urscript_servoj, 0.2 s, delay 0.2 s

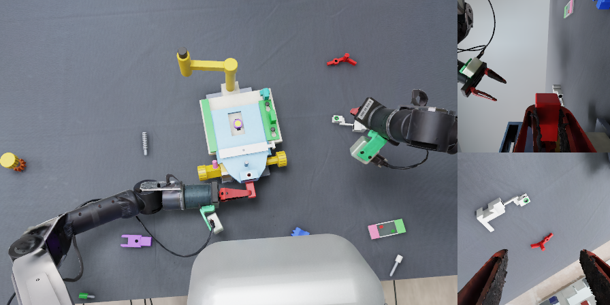R joints 39 120 -46 -27 -78 -68, 436 -283 217, 43 8 -90, 52 79 32, 55. L joints 4 146 -86 94 -32 44, 321 -11 90, -5 -100 0, 1 0 -100, 18. Camera 169 47 1035, 26 -3 -97, -10 -99 0
servoj([0.6854, 2.0973, -0.8088, -0.4667, -1.3628, -1.1789]) # right
rq_move(114) # right
servoj([0.0761, 2.5446, -1.4972, 1.6339, -0.5520, 0.7675]) # left
rq_move(209) # left

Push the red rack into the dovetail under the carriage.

rq_move(112) # right
servoj([0.0731, 2.5517, -1.5131, 1.6262, -0.5645, 0.7637]) # left
rq_move(217) # left
